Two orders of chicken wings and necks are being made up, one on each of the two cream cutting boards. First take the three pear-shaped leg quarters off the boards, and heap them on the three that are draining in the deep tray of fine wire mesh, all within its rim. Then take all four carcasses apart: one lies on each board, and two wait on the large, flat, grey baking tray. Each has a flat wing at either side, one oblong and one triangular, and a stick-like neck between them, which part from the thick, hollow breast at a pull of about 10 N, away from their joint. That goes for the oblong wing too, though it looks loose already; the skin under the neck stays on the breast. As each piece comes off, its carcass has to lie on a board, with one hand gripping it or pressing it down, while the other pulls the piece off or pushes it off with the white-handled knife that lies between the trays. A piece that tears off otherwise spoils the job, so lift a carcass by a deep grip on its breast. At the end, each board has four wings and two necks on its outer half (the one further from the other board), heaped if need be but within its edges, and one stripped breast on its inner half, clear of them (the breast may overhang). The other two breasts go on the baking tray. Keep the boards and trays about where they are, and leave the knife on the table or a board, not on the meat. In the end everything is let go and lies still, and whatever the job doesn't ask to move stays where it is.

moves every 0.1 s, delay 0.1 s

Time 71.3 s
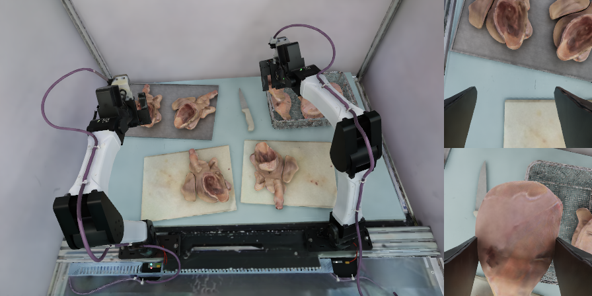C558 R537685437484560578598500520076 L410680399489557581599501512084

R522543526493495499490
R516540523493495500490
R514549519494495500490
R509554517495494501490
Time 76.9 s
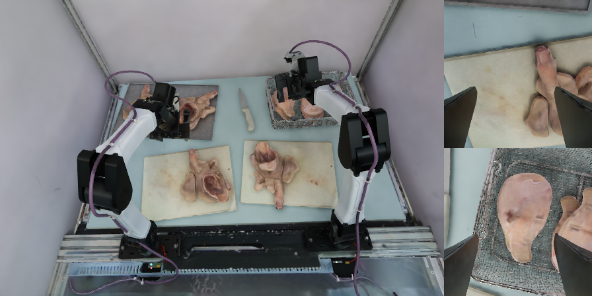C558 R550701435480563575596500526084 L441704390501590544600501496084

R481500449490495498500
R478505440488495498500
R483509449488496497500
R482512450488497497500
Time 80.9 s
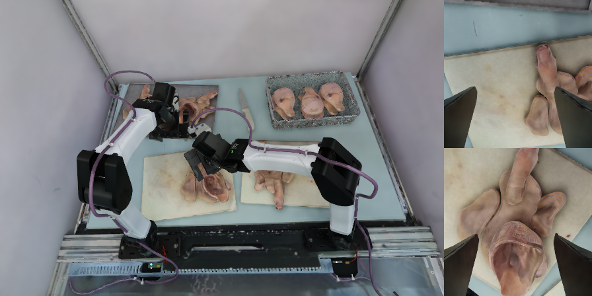C558 R470709363453573549579511561084 L441704389501590543600501497084

R510518486497503489500
R511518488497503489500
R514517491497504489500
R516517492497504489500
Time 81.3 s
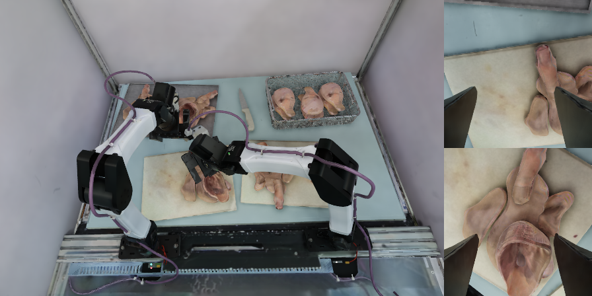C558 R468710361452574548578511561084 L441704389501590543600501497084

R516516492497504489500
R516516493497504489500
R516516493497504489500
R516516493498503490500
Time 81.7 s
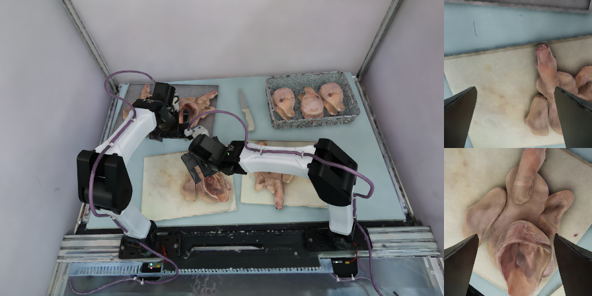C558 R469710361454574549579510560084 L441704389501590543600501497084

R515514493498502491500
R512509495498501493500
R510507497498501495500
R506504498499500497500
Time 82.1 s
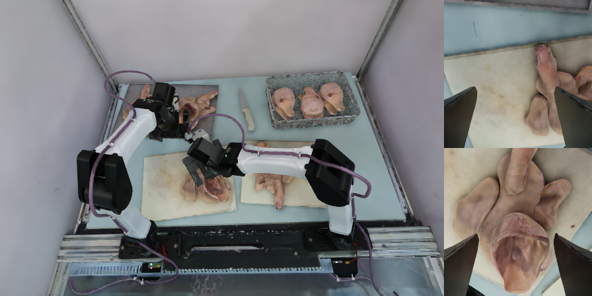C558 R472713359461578548581505558084 L441704389501590543600501497084

R503502499
R500500500
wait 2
R500514499
R500528498
R500530498
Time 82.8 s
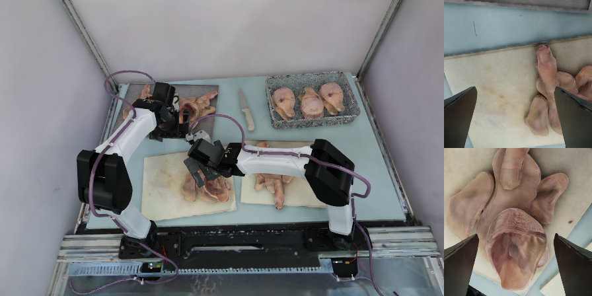C558 R473716359462579548581504558084 L441704389501590543600501497084

R501532495499499500500
R500526494500499501500
R502524493500499500500
R504524492499499498500
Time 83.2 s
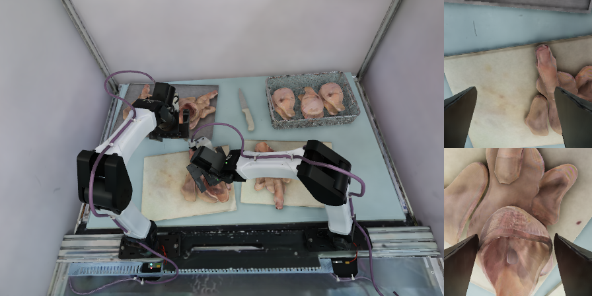C558 R474723358462579548581504558084 L441704389501590543600501497084

R506522493498499497500
R506520495
R506518495
R506517496504500501500
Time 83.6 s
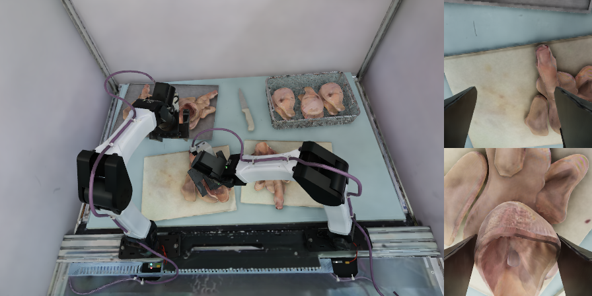C558 R474727356462580547581504559084 L441704389501590543600501497084

R506516497509500504500
R505514499513500507500
R502505503517500510500
R501504503516500512500
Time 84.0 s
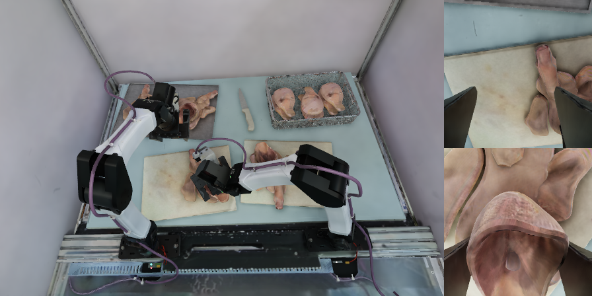C558 R475731355459575553581503559084 L441704389501590543600501497084

R501505504517500512500
R501505504512500508500
R501506504507500505500
R500506502503499502500
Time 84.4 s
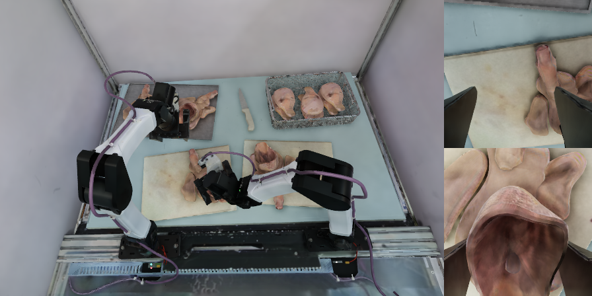C558 R475730355452561563581502559084 L441704389501590543600501497084

R501507501
R501508501
R502509500
R502509500
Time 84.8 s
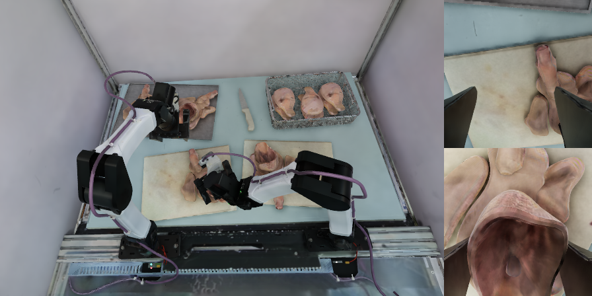C558 R474730356451559565581503559084 L441704389501590543600501497084

R503508499
R503508499
R503508498498499498500
R503508498498499498500
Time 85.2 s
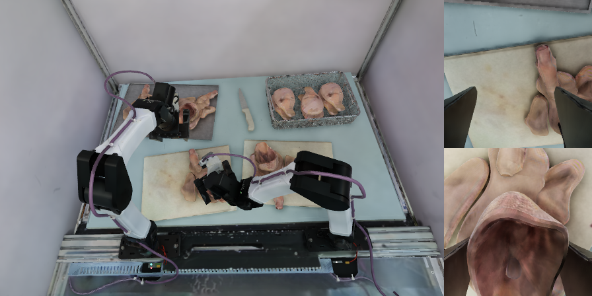C558 R474730356450558565581503559084 L441704389501590543600501497084

R503508498498499498470
R503508498498499498470
R503508498498499498474
R503508498498499498476
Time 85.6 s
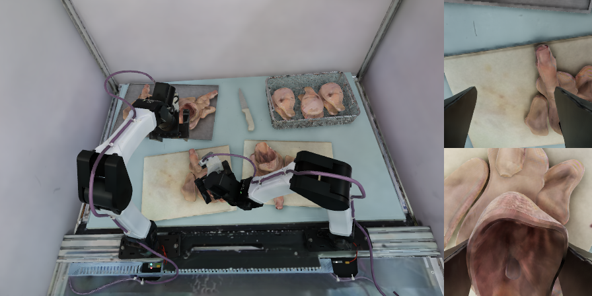C558 R474730356451557565581503559078 L441704389501590543600501497084

R503508498498499498477
R503508498498499498478
R503508498498499498478
R495490503501500504490
R486472507505501511490
R478455512508502517490
R469438517511503524490
R470439517511503523490
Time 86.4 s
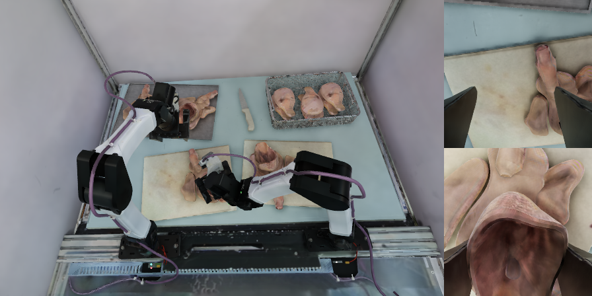C558 R474730356450557565581503559077 L441704389501590543600501497084

R470439517511503523490
R471440516510503523490
R471440516510504523490
R471440516510504523490
R471440516510504523490
R471441516510503523490
R472442516510503522490
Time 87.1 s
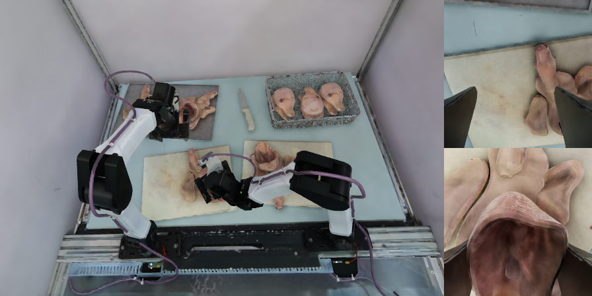C558 R474730356450556566581503559077 L441704389501590543600501497084

R472443515510503522490
R474446514509503520490
R476450512507502519490
R479458509506501516490
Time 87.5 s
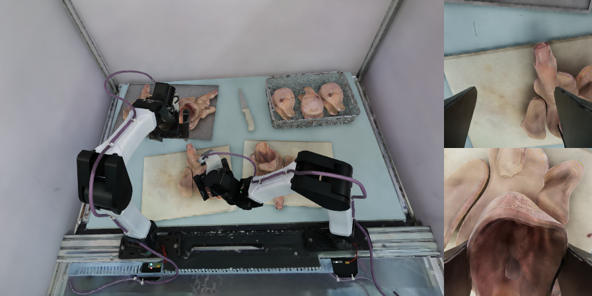C558 R471723359448549570582506557077 L441704389501590543600501497084

R484470505504500513490
R490485503502499508490
R495498500501499503490
R498505499
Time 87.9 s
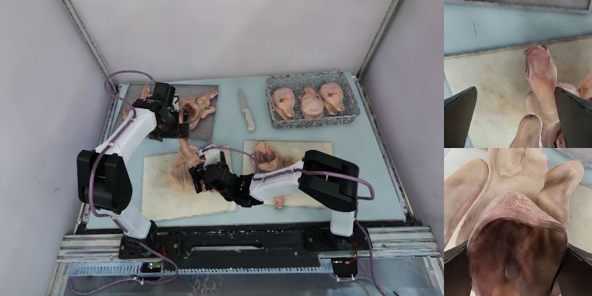C558 R467714361443540572581513557077 L441704389501590543600501497084

R498506498
R498506498
R500507498498501499490
R501508497497503498490
R505511495496506496490
R508513494494510494490
R511516493492515492490
R513519490491518490490
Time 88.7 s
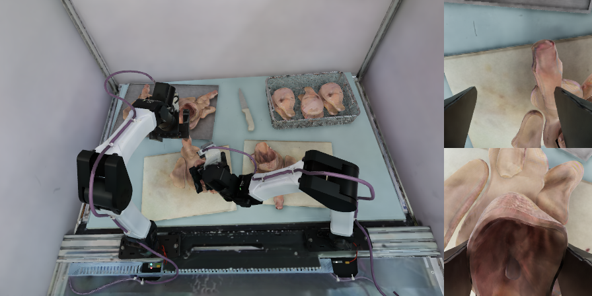C558 R468715361448543574584512552077 L441704389501590543600501497084

R515524490490520488490
R519531491489522486490
R524542492491519485490
R530550493493516484490
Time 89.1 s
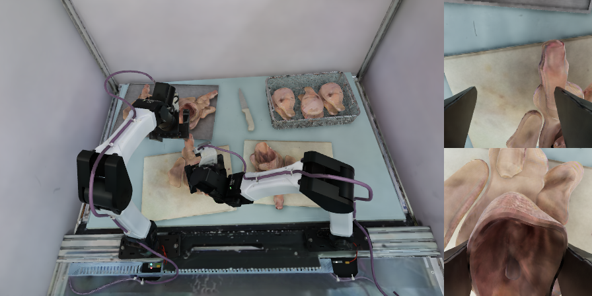C558 R466714358459550576591515539077 L441704389501590543600501497084

R531546494496512485490
R528537496498509486490
R524526498500507488490
R522519500501506489490
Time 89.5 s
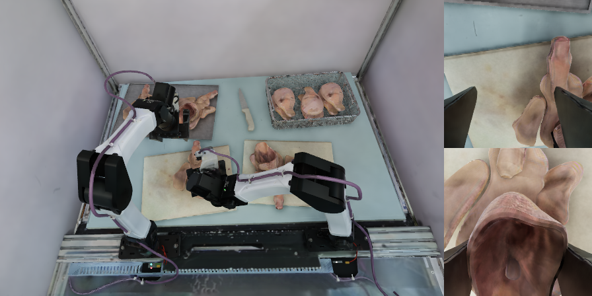C558 R469722356466557575594513532077 L441704389501590543600501497084

R521518500501506489490
R521518500501505489490
R520518500501505489490
R518516500501503490490
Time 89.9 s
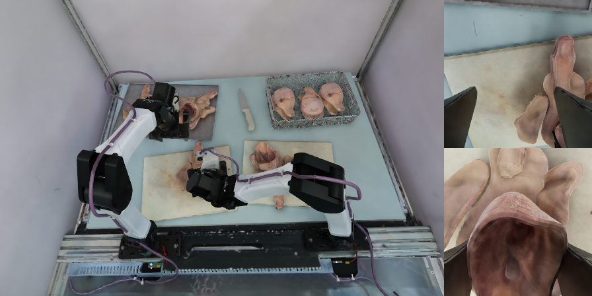C558 R471723357470557576595511529077 L441704389501590543600501497084

R514511500501502492490
R510505500501501495490
R506510500
R504515500
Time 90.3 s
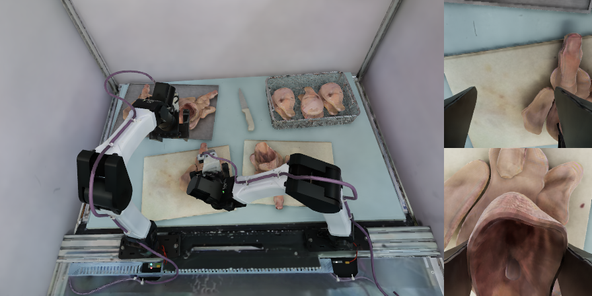C558 R473726357474558577596505528077 L441704389501590543600501497084

R503519499
R505521497499499498490
R507519496498499497490
R507517495497499497490
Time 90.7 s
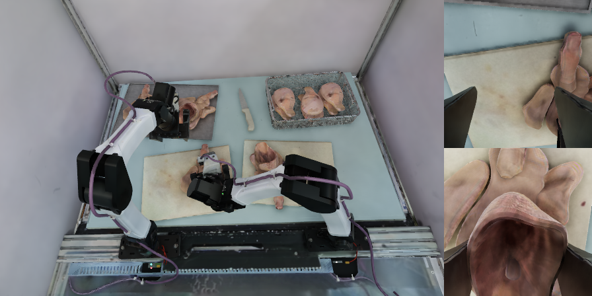C558 R474729357476558578596503527077 L441704389501590543600501497084

R509519494496498496490
R510521494496498495490
R512524492495498494490
R513525492495497493490
R513525492494497493490
